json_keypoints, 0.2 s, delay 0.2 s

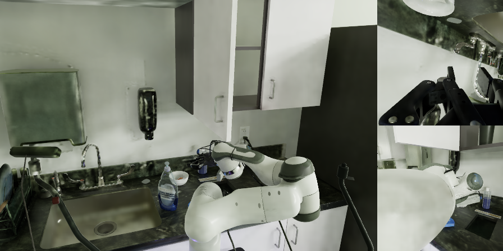R 529 -178 190, 73 56 -38, -65 74 -16, 36. Camera -717 366 818, 88 -38 -29, -39 -92 0
{"arm": {"points": [440.6, -244.6, 236.6, 547.0, -198.4, 195.0, 510.6, -156.7, 185.9]}}

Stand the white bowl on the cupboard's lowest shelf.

{"arm": {"points": [486.8, -235.2, 199.2, 589.0, -188.1, 149.0, 550.0, -149.4, 137.3]}}
